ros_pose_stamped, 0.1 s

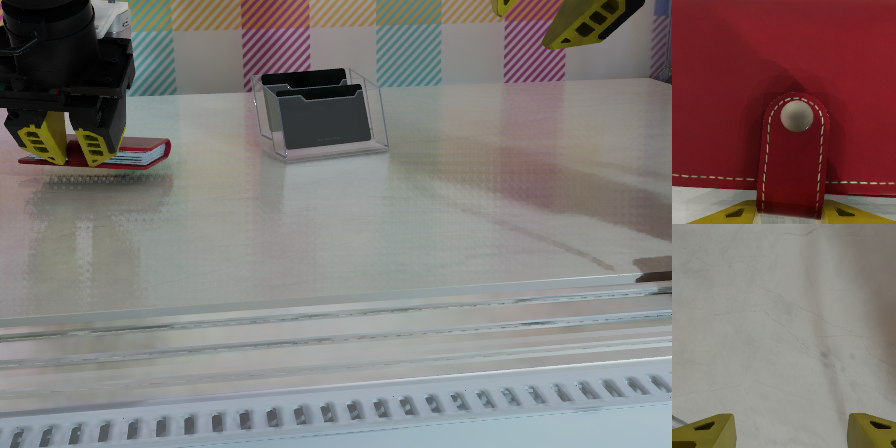R 209 -166 130, 18 53 -83, 5 -85 -53, 39. L 307 155 31, 49 -2 -87, -17 -98 -8, 20. Camera -390 60 180, 94 -14 -30, -15 -99 -1
right_pose: {position: {x: 0.2086, y: -0.1659, z: 0.1304}, orientation: {x: -0.956, y: 0.000, z: -0.092, w: 0.278}}
right_gripper: {position: 0.0391}
left_pose: {position: {x: 0.3071, y: 0.1554, z: 0.0308}, orientation: {x: -0.963, y: 0.092, z: -0.252, w: 0.016}}
left_gripper: {position: 0.0196}

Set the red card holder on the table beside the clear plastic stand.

right_pose: {position: {x: 0.2084, y: -0.1659, z: 0.1302}, orientation: {x: -0.956, y: -0.001, z: -0.092, w: 0.278}}
right_gripper: {position: 0.0402}
left_pose: {position: {x: 0.3370, y: 0.1403, z: 0.0375}, orientation: {x: -0.957, y: 0.105, z: -0.270, w: -0.022}}
left_gripper: {position: 0.0090}
